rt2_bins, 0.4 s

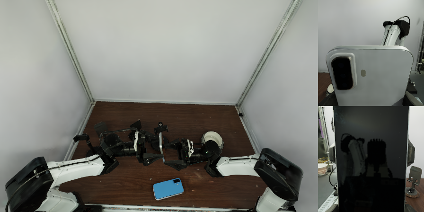R 191 14 245, -9 99 13, 100 9 -1, 71. L 191 40 306, 2 -99 15, -100 -1 2, 71. Camera -124 49 876, 69 0 -72, 3 -100 2

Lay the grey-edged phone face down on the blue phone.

0 128 128 128 128 128 128 1 128 128 128 128 128 128 91
